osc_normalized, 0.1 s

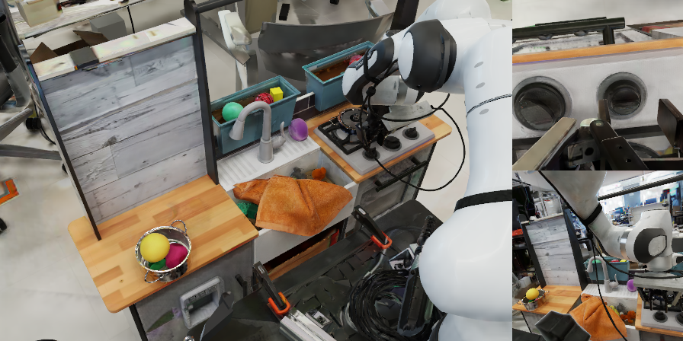R 586 -377 58, -1 1 -100, 7 100 1, 46. Camera -83 422 992, 59 -36 -72, -52 -85 0

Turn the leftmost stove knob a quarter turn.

[-0.004, 0.003, -0.016, 0.000, 0.000, 0.000, -0.05]
